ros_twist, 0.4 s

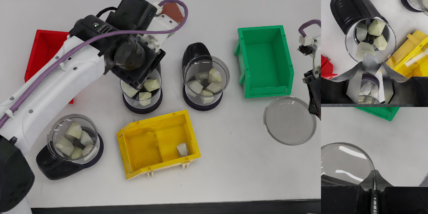R 266 -311 167, 39 16 -91, 41 -91 1, 3. L 349 67 146, 30 -25 -92, -64 -77 0, 33. Camera -1 13 868, 36 0 -93, -1 -100 0

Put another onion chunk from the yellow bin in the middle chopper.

right_twist: {linear: {x: 0.000, y: 0.000, z: 0.000}, angular: {x: 0.00, y: 0.00, z: 0.00}}
right_gripper: {position: 0.000}
left_twist: {linear: {x: -0.002, y: -0.001, z: 0.000}, angular: {x: -0.02, y: 0.00, z: 0.00}}
left_gripper: {position: 0.029}
